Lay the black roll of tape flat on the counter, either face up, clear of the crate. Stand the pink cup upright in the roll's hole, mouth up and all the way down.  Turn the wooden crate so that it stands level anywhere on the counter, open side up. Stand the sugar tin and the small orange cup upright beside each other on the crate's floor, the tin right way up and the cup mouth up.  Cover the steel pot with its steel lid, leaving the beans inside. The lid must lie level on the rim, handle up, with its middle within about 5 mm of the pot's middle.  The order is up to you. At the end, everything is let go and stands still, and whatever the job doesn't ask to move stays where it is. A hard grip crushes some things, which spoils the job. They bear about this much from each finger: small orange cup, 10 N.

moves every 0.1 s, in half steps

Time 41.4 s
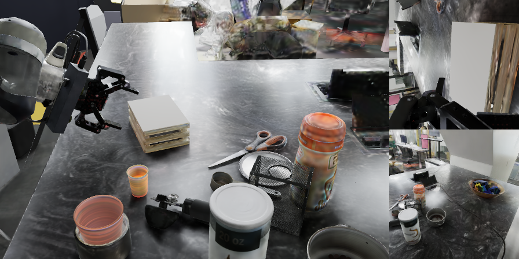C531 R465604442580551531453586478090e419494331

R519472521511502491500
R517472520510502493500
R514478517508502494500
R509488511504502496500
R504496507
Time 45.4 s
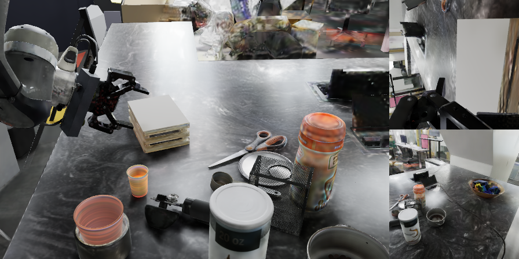C531 R471606445582547532456588482090e424498335

hold
hold
hold
hold
hold
hold
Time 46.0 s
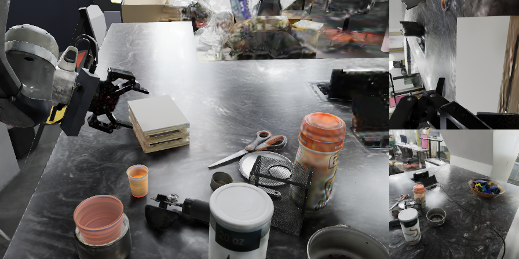C531 R470606446582547532456588483090e425498335

hold
hold
R501498496
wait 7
R500498497500498500460
R500498497500498500460
R500498497500498500460
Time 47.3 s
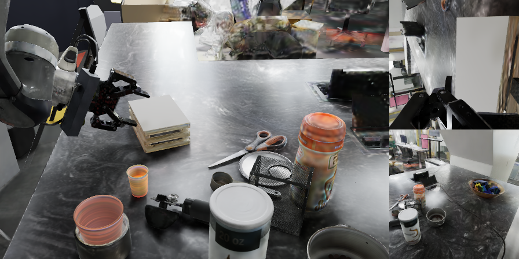C531 R471606446582547532456588483067e424498335

R500498497500498500460
R500498497500498500460
R500498497500498500460
R500498497500500500461
R500498497500500500475
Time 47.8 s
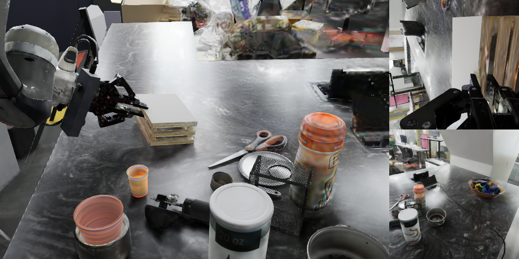C531 R471606446582547532457588482016e424498335

R499498499501500501484
R499498499501500501484
R499498499501500501484
hold
hold
